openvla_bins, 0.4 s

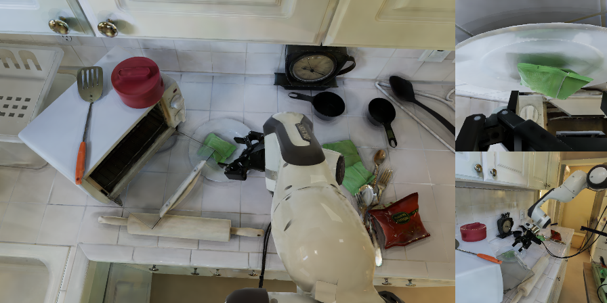R 0 3 911, -70 -11 71, -50 79 -37, 87. Camera 887, -1 -41 -91

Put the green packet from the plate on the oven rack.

120 129 141 128 128 128 254
